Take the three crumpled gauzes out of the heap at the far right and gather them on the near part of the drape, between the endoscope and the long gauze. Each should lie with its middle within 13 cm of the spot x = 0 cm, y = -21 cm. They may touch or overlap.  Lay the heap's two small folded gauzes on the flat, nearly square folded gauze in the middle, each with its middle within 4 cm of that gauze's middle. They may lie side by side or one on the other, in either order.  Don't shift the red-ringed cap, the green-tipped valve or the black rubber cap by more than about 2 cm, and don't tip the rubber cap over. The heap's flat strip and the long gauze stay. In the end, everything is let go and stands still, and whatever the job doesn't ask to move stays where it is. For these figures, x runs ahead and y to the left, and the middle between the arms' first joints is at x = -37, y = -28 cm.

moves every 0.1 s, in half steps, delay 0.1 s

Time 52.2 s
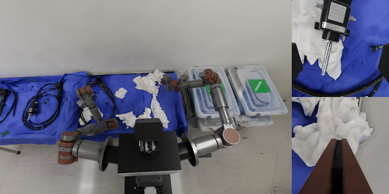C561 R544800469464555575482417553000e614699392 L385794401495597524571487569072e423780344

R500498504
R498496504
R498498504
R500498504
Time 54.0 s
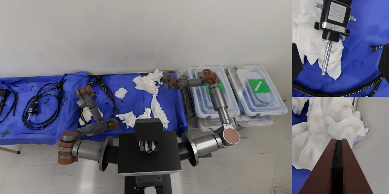C561 R543799475465556575482417553000e610699392 L385794401495597524571487569072e423780344

R489522556e460528500
R488514549502498500500e462526500
R490504534e474518499
R495502514e490508500
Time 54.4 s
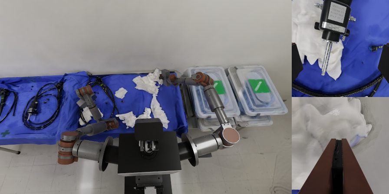C561 R541802484464555575482417553000e604703392 L385794401495597524571487569072e423780344

hold
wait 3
R500502500
R500504500
R500504500
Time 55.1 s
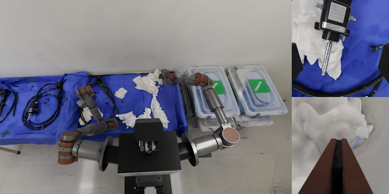C561 R541803485464556575482417553000e603704392 L385794401495597524571487569072e423780344

R500504502
R500506502
R500506500
R500504500
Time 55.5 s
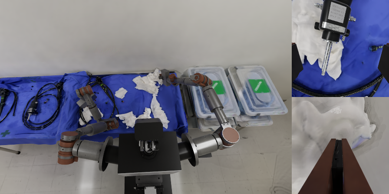C561 R541804485464556575481417553000e603705392 L385794401495597524571487569072e423780344

R500504500
R500506502
R500504502
R500504500
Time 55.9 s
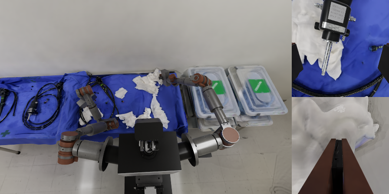C561 R541804485464556575481417553000e603706392 L385794401495597524571487569072e423780344

R500504500
R498504500
R500506500
R500506500
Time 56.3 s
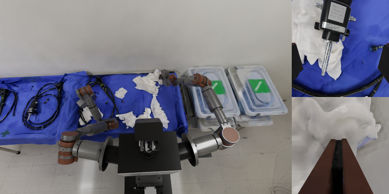C561 R541805485464556575481417552000e603707392 L385794401495597524571487569072e423780344

R500504502
R500504502
R500504500
R500506500
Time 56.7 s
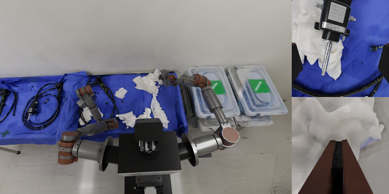C561 R541806485464556575481417553000e603708392 L385794401495597524571487569072e423780344

hold
R500502500
R500504502
R500506502
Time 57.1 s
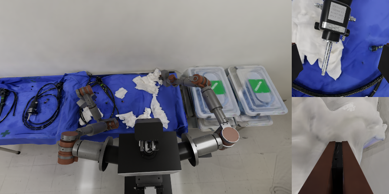C561 R541807486464556575481417553000e602709392 L385794401495597524571487569072e423780344

R500506500
R500504500
R500504502
R500504502
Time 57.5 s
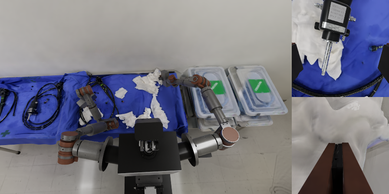C561 R541808486464555575481417552000e602710392 L385794401495597524571487569072e423780344

R500506500
R500506500
hold
R500502500
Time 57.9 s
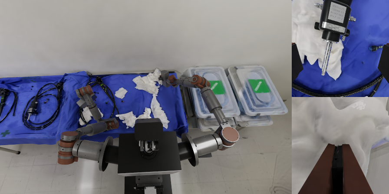C561 R541809486464556575481417552000e602711392 L385794401495597524571487569072e423780344

R500504502
R500504502
R498506500
R500506500
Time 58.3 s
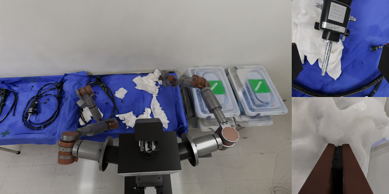C561 R541809487464555575481417552000e602711392 L385794401495597524571487569072e423780344

R500506500
R500506500
R500506500
R500500500
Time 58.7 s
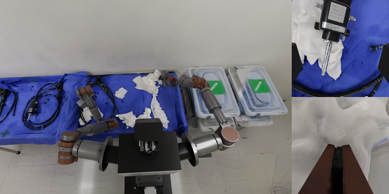C561 R541810487465555576482417552000e601712392 L385794401495597524571487569072e423780344

R500500500
hold
hold
R502486494
R503470488
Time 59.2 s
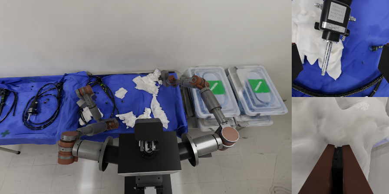C561 R540810486464555575481417552000e602710392 L385794401495597524571487569072e423780344

R505460478500500500540
R509454470500500500540
R512460462500500500540
R514466459502500500524
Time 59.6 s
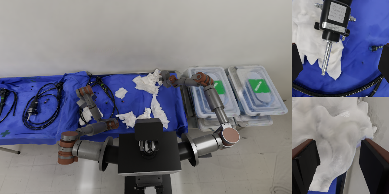C561 R542802479464556575481417553052e607703392 L385794401495597524571487569072e423780344

R507480478500500502512
R502498494
hold
hold
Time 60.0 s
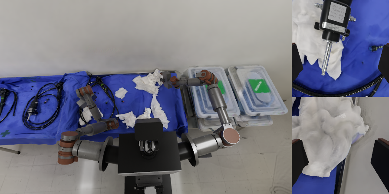C561 R543800476464556575481417553064e611699392 L385794401495597524571487569072e423780344

R505508482e508502500
R513520443e526506501
R516524417e540508500
R509516428e532506499
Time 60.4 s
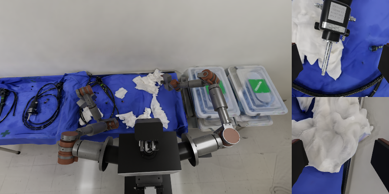C561 R545802466464556575481417552064e614700392 L385794401495597524571487569072e423780344

R503504470e516502499
R500502494
hold
hold
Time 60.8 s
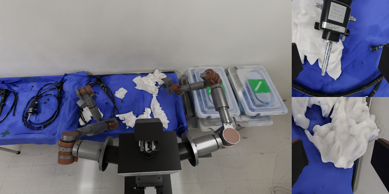C561 R545803461464556574481417553064e616703392 L385794401495597524571487569072e423780344

hold
R497516512e492516502
R492554536500500496500e470550503
R492582550502500492500e454574502
R494568536502500494500e462564500
R496536510e482530499
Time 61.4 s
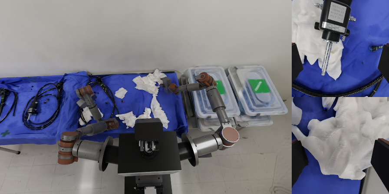C561 R544816470466556575479417552064e611710393 L385794401495597524571487569072e423780344

R498510498
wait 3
R500502500
R500504500
R500506500
